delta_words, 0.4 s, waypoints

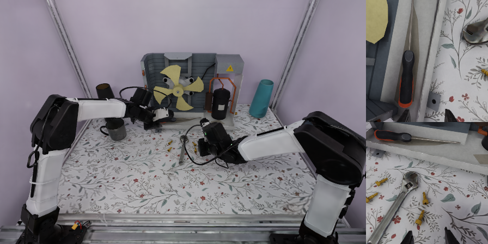R 84 569 536, -26 58 77, 95 1 31, 34. L -125 563 671, 42 75 51, 14 50 -85, 37. Camera 661, -1 64 77, 100 1 0

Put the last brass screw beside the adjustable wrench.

R right 29 up 28 near 12 tipnear 1 open 1 L left 24 up 55 near 45 tipaway 1 ccw 6 tipright 8 open 1
